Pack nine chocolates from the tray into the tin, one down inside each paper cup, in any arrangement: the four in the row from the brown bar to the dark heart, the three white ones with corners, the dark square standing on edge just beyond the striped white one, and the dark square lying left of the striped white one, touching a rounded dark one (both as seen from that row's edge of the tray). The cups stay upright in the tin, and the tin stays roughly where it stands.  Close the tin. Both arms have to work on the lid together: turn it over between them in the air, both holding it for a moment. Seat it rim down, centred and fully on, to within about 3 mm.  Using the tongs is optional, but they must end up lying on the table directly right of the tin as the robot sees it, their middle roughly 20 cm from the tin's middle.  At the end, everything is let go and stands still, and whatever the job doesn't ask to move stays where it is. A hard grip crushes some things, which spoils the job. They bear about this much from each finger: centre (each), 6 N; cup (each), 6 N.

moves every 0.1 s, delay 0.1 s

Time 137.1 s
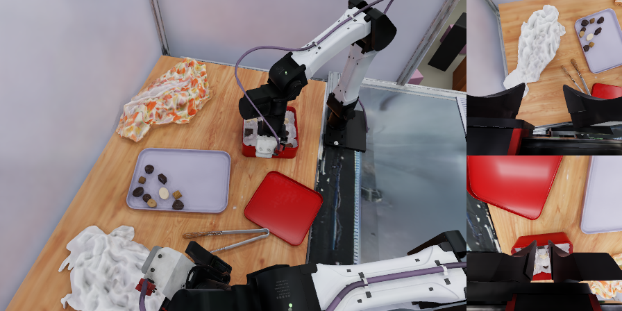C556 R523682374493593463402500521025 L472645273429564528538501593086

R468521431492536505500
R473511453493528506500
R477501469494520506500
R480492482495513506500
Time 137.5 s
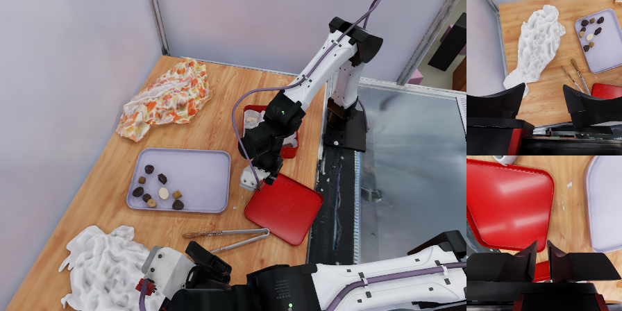C556 R520692356485592465411503546022 L472645273429564528538501593086

R483488487496508506500
R485489489497505506500
R486489490498504505500
R487490490498503505500
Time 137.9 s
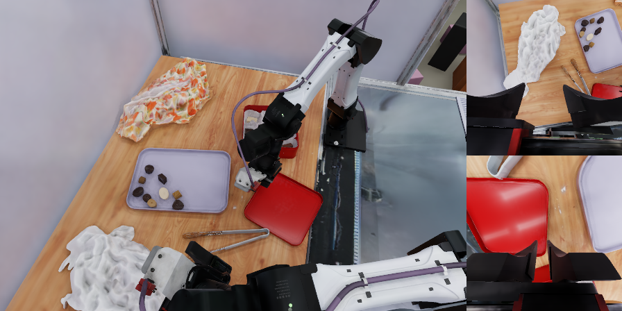C556 R518692355482592464415503552022 L472645273429564528538501593086

R488490491498502505500
R490491492498502505500
R494494495499501503500
R497496497
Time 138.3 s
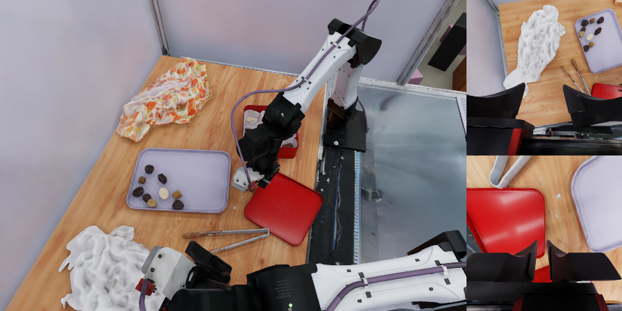C556 R516691353478591464416501554022 L472645273429564528538501593086

R498497499
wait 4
R499503500
R498507499499500501500
R496515500
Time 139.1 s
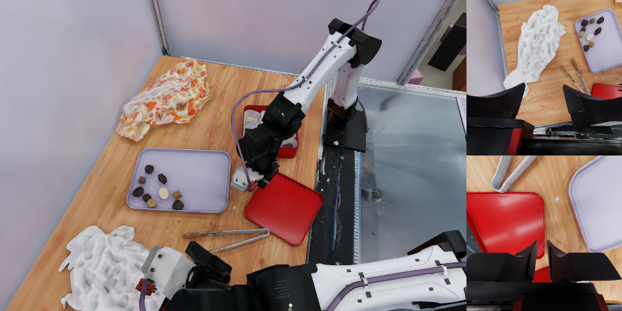C556 R515690352477590463416501554022 L472645273429564528538501593086

R496524501
R499530505
R503533509502499497500
R503525509502499497500
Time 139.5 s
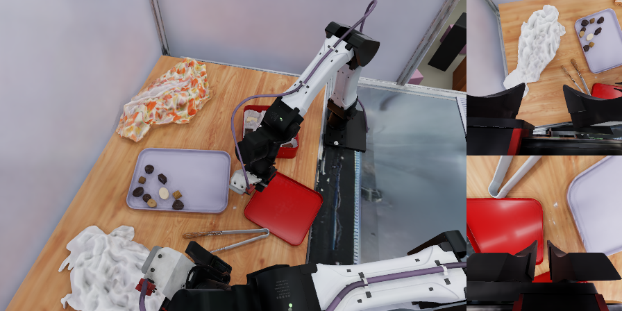C556 R513694350475589461416500554022 L472645273429564528538501593086

R503518507
R504513507
R505512508
R506512509502499498500
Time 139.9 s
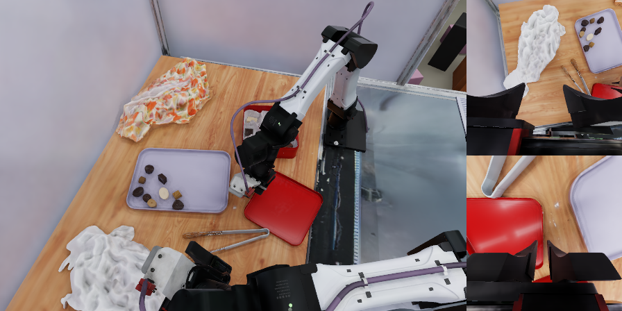C556 R513696350475589461416500554022 L472645273429564528538501593086

R506512509502499497500
R506512509502499497500
R505510508502499498500
R503507506
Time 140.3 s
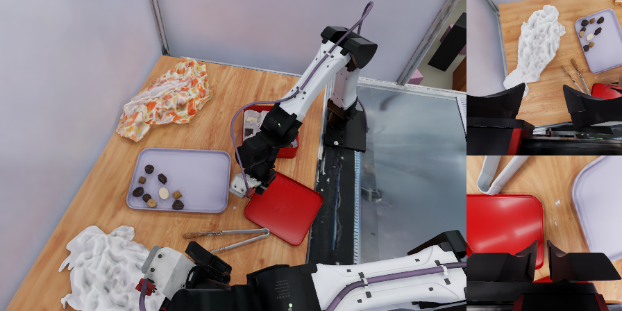C556 R514698351476589462416500554022 L472645273429564528538501593086

R502503502
R500500499500499500478
R500500499500500500478
R500500499500500500487
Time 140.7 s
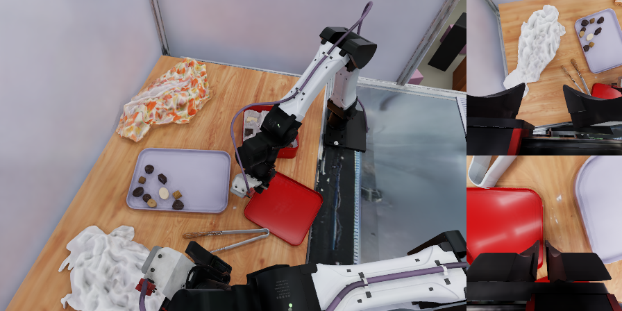C556 R514699352477590463415500553008 L472645273429564528538501593086

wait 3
R501497501500500499499
R502495502501500498499
R503483502
R504470503
R501453503500501499499
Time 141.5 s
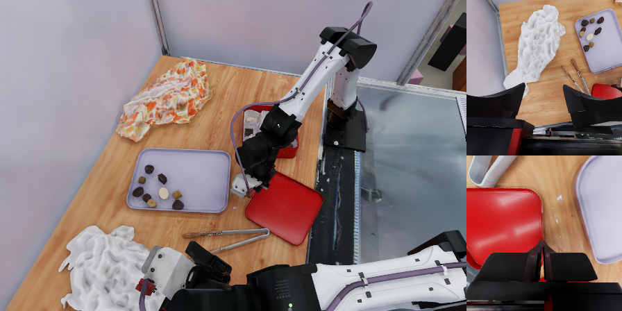C556 R515699353478590464415501553002 L472645273429564528538501593086

R496438500497501502499
R483426504488505509499
R473421510481509515499
R465430523475514520499
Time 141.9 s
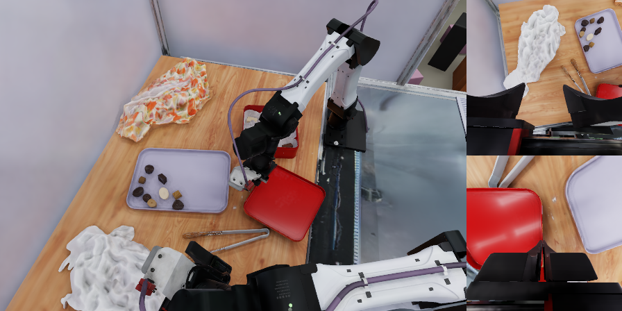C556 R512687353475589462416500555002 L472645273429564528538501593086

R460441531472518523499
R458453534471519526499 L499498505501503502500
R453455532470520529499 L498496511503505505500
R448449528469520534499 L502498535510513510464
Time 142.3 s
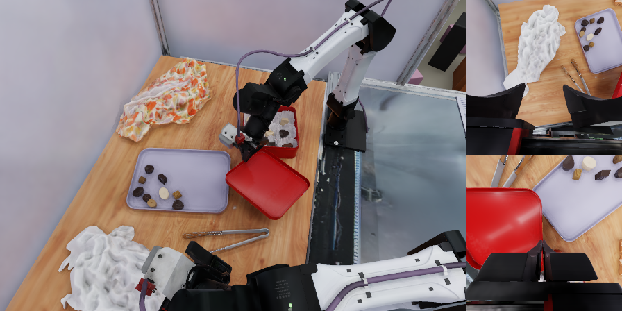C556 R502676366452574452428499570002 L472645273429564529538501592086

R445441527469521538499 L506499559517521514464
R444435528470521542499 L514502583524529516474
R444430530472521545499 L515497596529533518500
R446428531474520547499 L515495599533534517500
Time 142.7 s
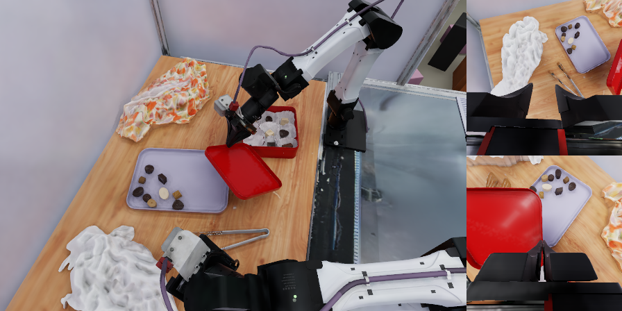C556 R489672378426548453446499584002 L475649288431553549555493584050

R447426533476521548499 L515493599536534515500
R454434530480519543499 L514490595537532512500
R463442527484516537499 L513487591537531509500
R477449519488511528499 L510484576532525507500
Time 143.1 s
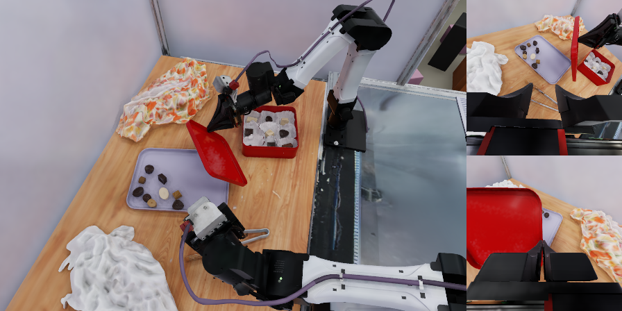C556 R475665386408513462462499592002 L481655317449528582579476557050

R486456513490508521499 L509479563529521507500
R494464507492505515499 L508479542521514506500
R497472505494504511499 L507481524515509504500
R498479504495503508499 L506483510509504503500
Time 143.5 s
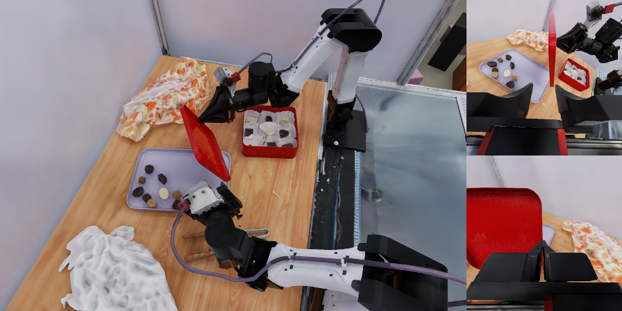C556 R471658389406497467467499595002 L482655335466508594588466534050

R499482504495503506499 L505490505506503502500
R499484504495503506499 L505498504503502500500
R499485504496503505499 L505502503
R499486503496502505499 L505504503
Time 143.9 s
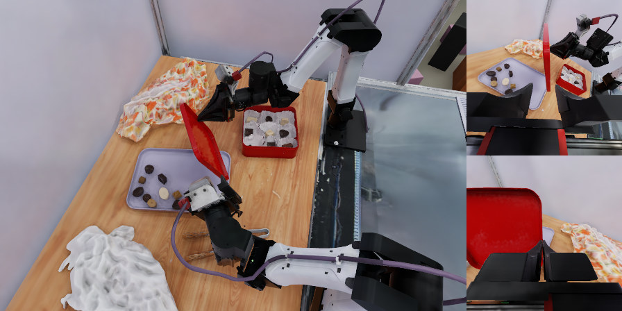C556 R470656389405494468468499595002 L482651336468501595590468531050

R500490502497501503499 L505504502
R500493501 L504504502
R500496501 L502503501
R500498501
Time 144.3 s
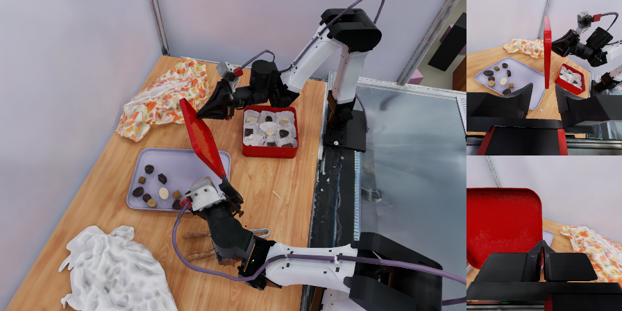C556 R470654390405490470470501595002 L483652337469500595589466530050

R500498501
hold
hold
hold
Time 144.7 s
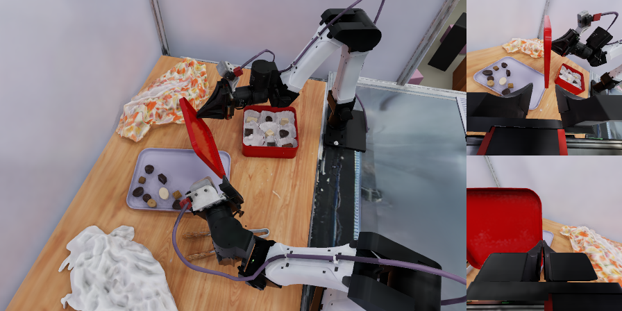C556 R470654390405490470470501595002 L483652337469500595589466529050

hold
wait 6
L499500505
L497499509500498500500
L495499518
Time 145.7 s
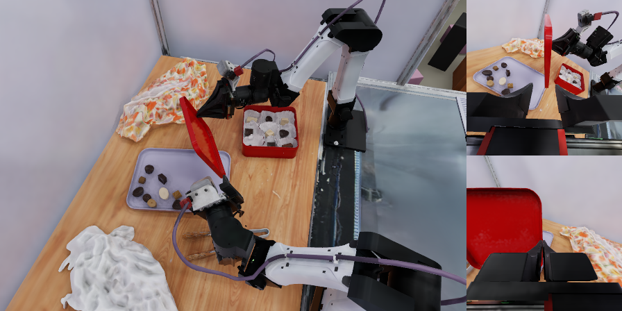C556 R470653390405490470470501595002 L484652338470501595589466529050

L491497525500497500500
L488494526501496501500
L485488525502496502500
L485485517502496503500
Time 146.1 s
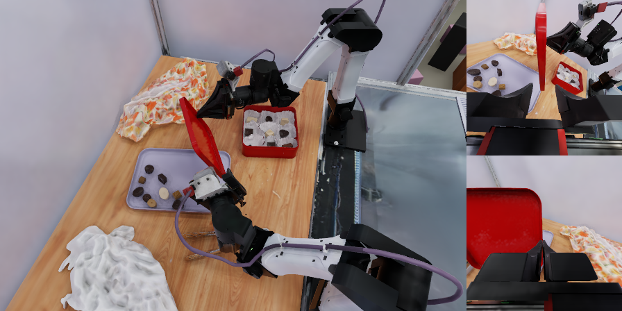C556 R470654390405490470470502595002 L485656345472504596589463527050

L486485511502496503500
L487485506502496504500
L489487503502497503500
L489488503502497503500
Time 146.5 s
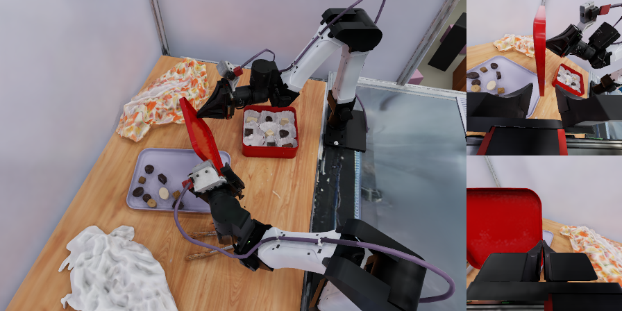C556 R470654390405490470470502595002 L484655348471503596589464528050

L490488503502497503500
L490488502502497503500
L491488502502498503500
L495492501501499502460
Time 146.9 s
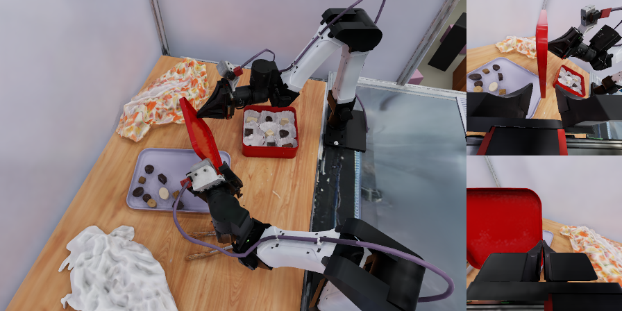C556 R470654390405490470470502595002 L483653348470502595589464529050

L497496500501499501460
L499499500500499500461
L500501500500500500486
L500501500500500500487
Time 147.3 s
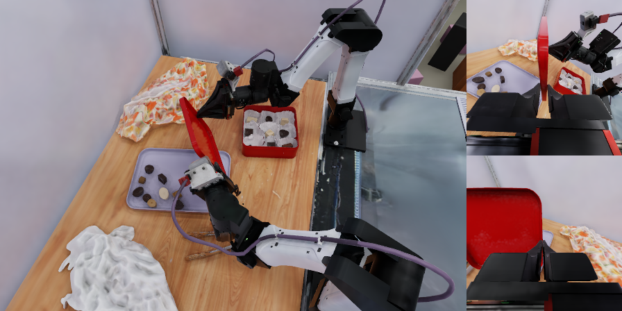C556 R470654390405490470470502595002 L482652349469501595589465529014

L500500500500500500487
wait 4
R500499500500500501527
R500500500500500501527
R500500500500500500523
hold
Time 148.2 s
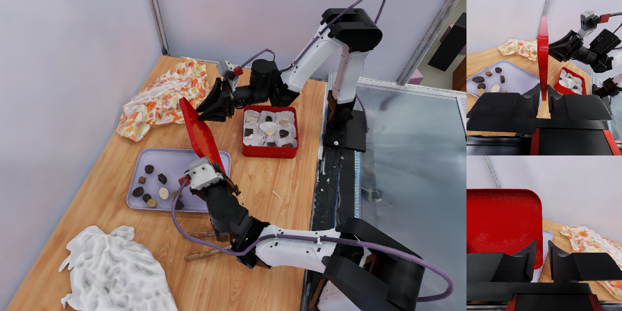C556 R470653390405490470470501595027 L482652349469501595589465530014

R504501501
R509501502501500499500
R520501505502498496500
R531503509502497492500
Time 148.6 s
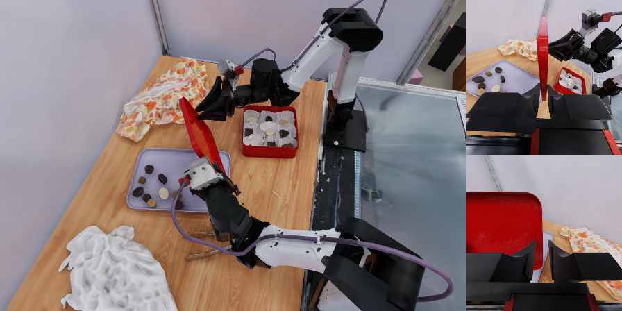C556 R470651390405488470470501595028 L482652349469501595589465530014

R536514530506494478500 L502501501499501502490
R535526548509492466500 L504501503498501503490
R533539568514491452500 L513502511494504513490
R532547574515489442500 L521503520490507523490
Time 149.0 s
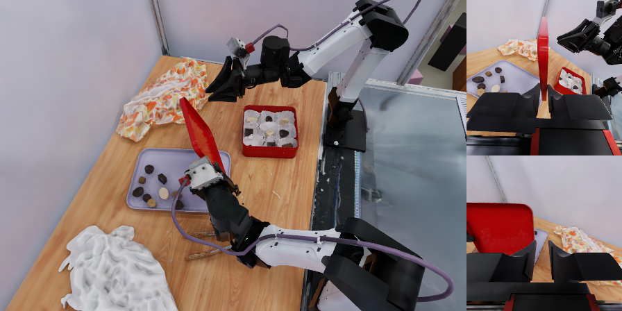C556 R478643404405496470470498596028 L482652349469502595589466529014

R538557575517487433500 L532501530486511539490
R547564583518487426500 L538497536484513551490
R552565586519487425500 L540490540485514562490
R559563591519487424500 L539487541486515567490
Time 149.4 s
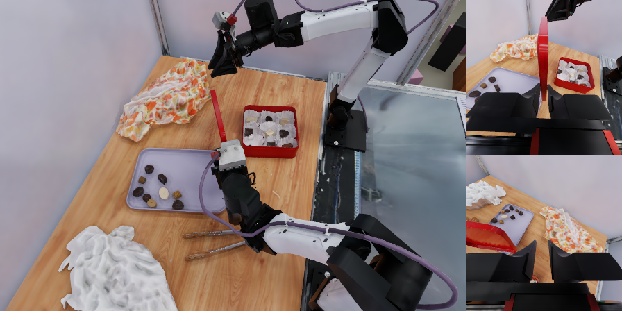C556 R478643425409531472469493595028 L494656360482507598598497518014

R557554573515487435500 L536487541488514570490
R552545554511487447500 L534488541490513571490
R550539532506488458500 L534492542493513572490
R545536508500490468500 L534498544495513572490
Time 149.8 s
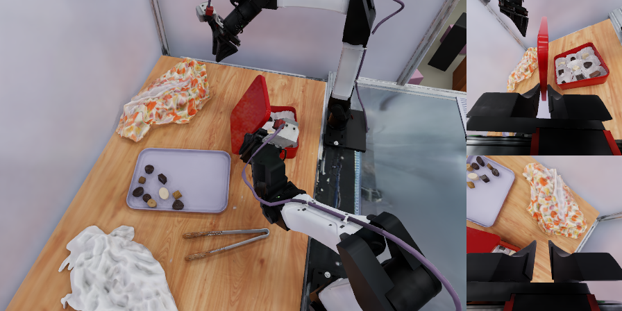C556 R481648448428567479464490593028 L510653374496511599583556497014

R538534488496492477500 L531514542496512567490
R526526484495494484500 L528522539499511563490
R517520488496496488500 L518524529502509550490
R513518489496497490500 L510520521505506538490
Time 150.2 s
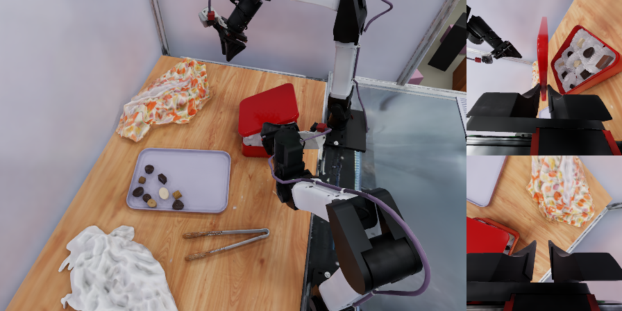C556 R489652451441577478458494591028 L523663387505521598537591479014

R510517491496498491500 L502510512507503525490
R507513492496499493500 L499505507508502516490
R504509494498499496500 L500500502506501509490
R502503497 L501500499505501506490
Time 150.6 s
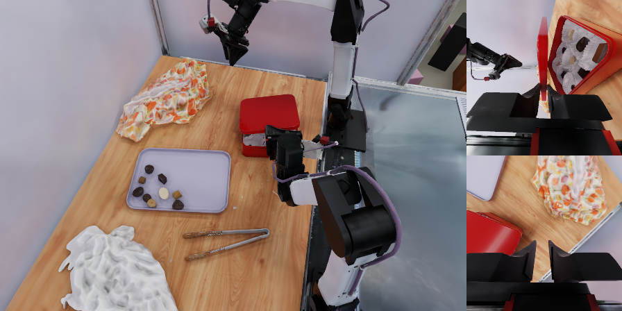C556 R492655449447581474456500590028 L524671391505522598514596478014

L502499497503501504490
L502499497502501503490
L502501497
L502502497
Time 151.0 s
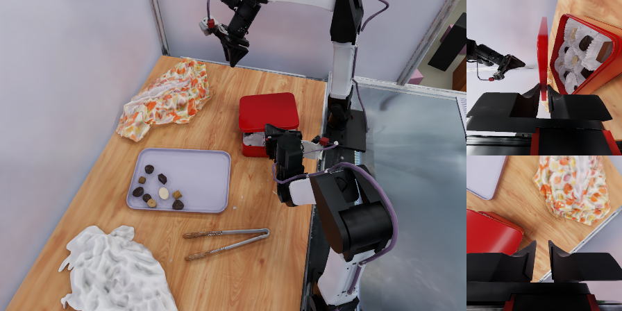C556 R492656448448581474455500589028 L524670392504519598512597480014

L502502496
L502502496
L502502497
L502501498
hold
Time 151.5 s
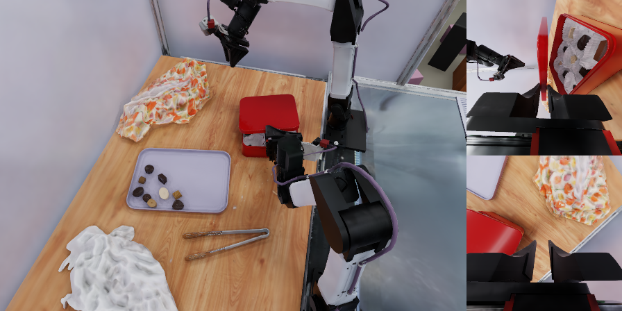C556 R492656448448581474455501589028 L524671391505520598510597480014

hold
hold
R499498501
R499498500
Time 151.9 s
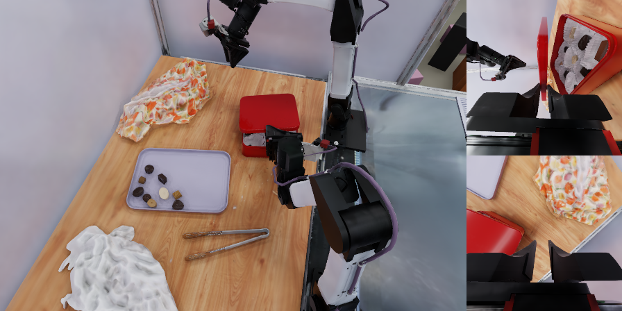C556 R492656448448582474455501589028 L525670391505519598510598481014

R499498500
R499498501
R499498501
R499498501
R500498500
R500498500
hold
R501498500
R501498500
R501498500
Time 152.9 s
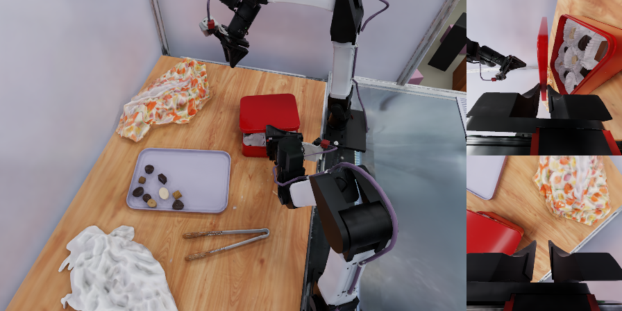C556 R492656448448581474455500589028 L525670391505519598510598481014

hold
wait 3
L500502500501500500490
L500503501502500500490
L502509501
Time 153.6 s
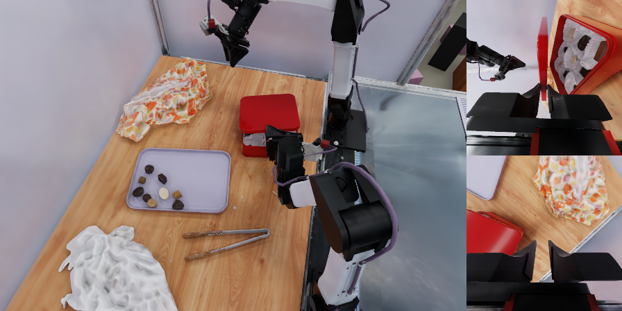C556 R492656448448581474455500589028 L525671391505519598510598481014

L503512501504500500490
L503512500504500500490
L502509500504500500490
L501500501504499500490
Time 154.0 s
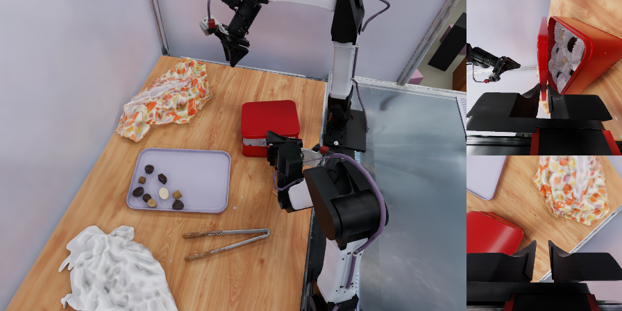C556 R492656448448581474455500589028 L526677390505519598509598480014

L501499500
L505498499
L508498499
L509498499
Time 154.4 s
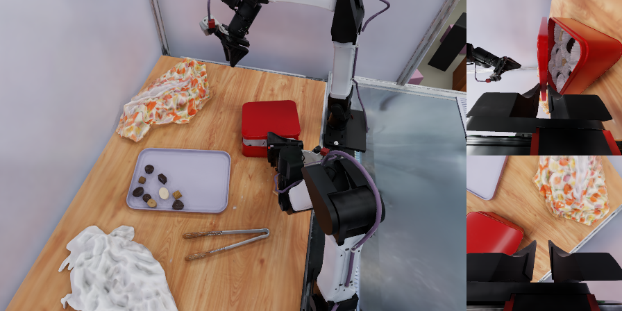C556 R492656448448581474455500589028 L527678390505518598509598482014

L509497499
L506497499
L505497499501501499490
L503499499501502502490
